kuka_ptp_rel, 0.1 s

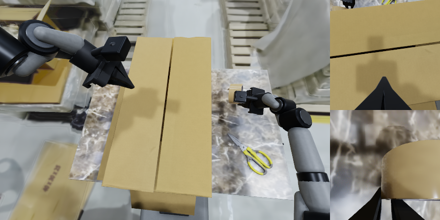R joints -13 41 -4 -93 -23 1 -72, 550 -278 64, 31 40 -86, 95 -9 30, 12. L joints 22 131 65 -112 83 14 -80, 425 117 387, -12 -63 -77, -98 18 1, 0. Camera 212 -12 729, 40 9 -91, 7 -99 -7

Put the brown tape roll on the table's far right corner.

R: PTP_REL {A1 -1.82, A2 -0.14, A3 -1.28, A4 1.36, A5 -2.93, A6 -1.74, A7 -0.08}
R: GRIP(0.0)
